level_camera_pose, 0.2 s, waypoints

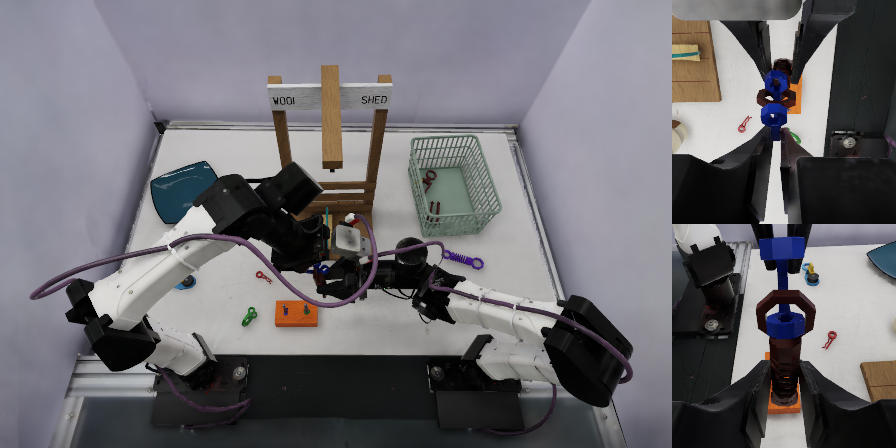R -19 762 313, -99 10 2, 3 1 100, 21. L -53 686 314, 47 88 1, 2 0 -100, 6. Camera 956, 1 86 51, 100 -1 0
R495691328401510502503501600021 L487671329547588501502500400006

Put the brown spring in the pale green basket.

R496690328400510501501501600000 L487671329547588501502500400000
